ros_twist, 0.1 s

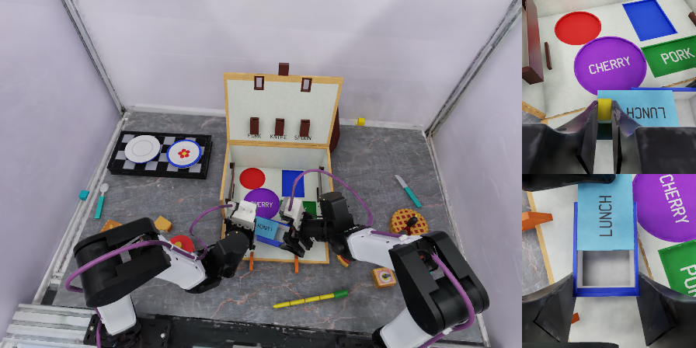R 279 -64 38, 20 81 -55, 97 -24 0, 62. L 303 40 63, 93 -23 -27, -24 -97 1, 14. Camera -83 -12 884, 55 3 -83, 8 -100 2

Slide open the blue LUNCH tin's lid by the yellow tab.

right_twist: {linear: {x: 0.000, y: 0.000, z: 0.000}, angular: {x: -0.01, y: -0.02, z: -0.02}}
right_gripper: {position: 0.021}
left_twist: {linear: {x: 0.007, y: 0.027, z: 0.000}, angular: {x: 0.00, y: 0.00, z: 0.00}}
left_gripper: {position: 0.000}
